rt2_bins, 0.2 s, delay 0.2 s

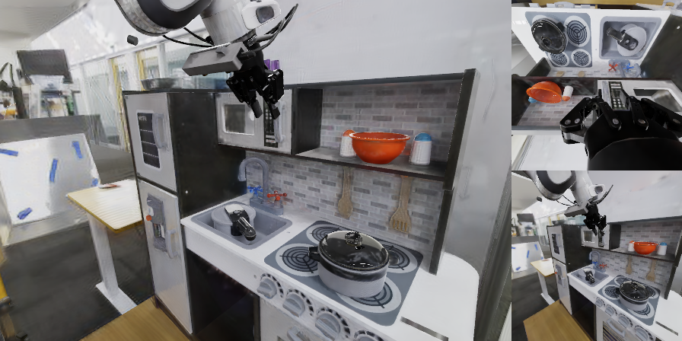R 665 -127 377, 53 -2 -85, 6 100 1, 47. Camera 196 -467 405, 75 60 -27, 62 -78 -2

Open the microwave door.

0 128 128 128 128 128 128 119
